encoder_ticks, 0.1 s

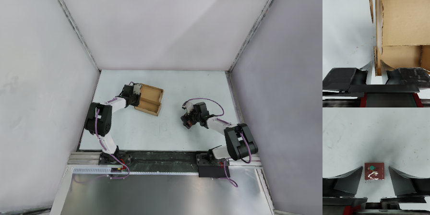R joints 18 80 30 -2 -19 -22, 273 -173 32, 46 48 -74, 73 -68 1, 88. L joints -13 103 57 -5 5 6, 410 203 47, 61 -22 -76, -34 -94 0, 25. Camera -179 2 985, 50 2 -87, 1 -100 -1
2253,2957,2391,2026,1836,1796,88,1901,3218,2701,1995,2103,2113,25

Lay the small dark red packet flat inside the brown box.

2250,2967,2379,2028,1823,1787,88,1901,3218,2701,1995,2103,2113,25
